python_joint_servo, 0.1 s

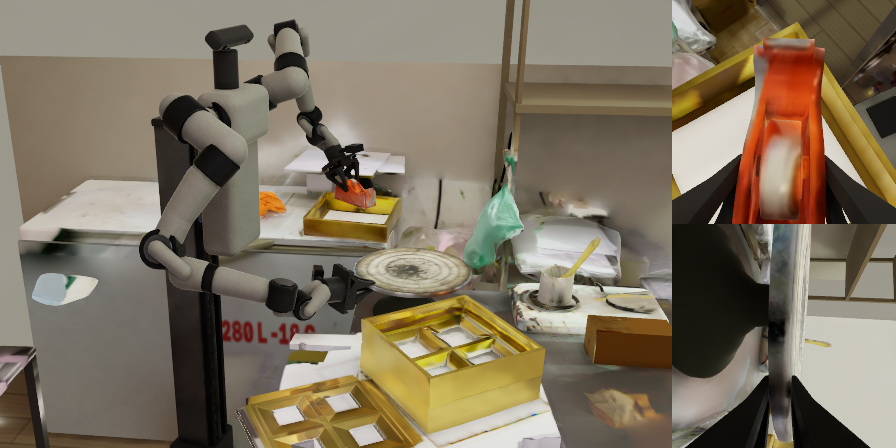R joints 26 38 1 -118 -73 -45 4, 389 -83 114, 56 81 -16, 10 13 99, 13. L joints -27 119 -89 -102 56 -37 -22, 134 487 164, 56 -21 -80, -40 -91 -4, 48. Camera 904 -1637 865, -34 88 -34, 93 36 0
right.servo_j([0.447, 0.666, 0.015, -2.064, -1.280, -0.777, 0.065])
right.gripper.move(0.013)
left.servo_j([-0.476, 2.082, -1.558, -1.772, 0.975, -0.652, -0.392])
left.gripper.move(0.048)

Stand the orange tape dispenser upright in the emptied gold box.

right.servo_j([0.444, 0.664, 0.009, -2.067, -1.282, -0.783, 0.069])
right.gripper.move(0.000)
left.servo_j([-0.393, 1.939, -1.574, -1.651, 0.994, -0.718, -0.331])
left.gripper.move(0.008)
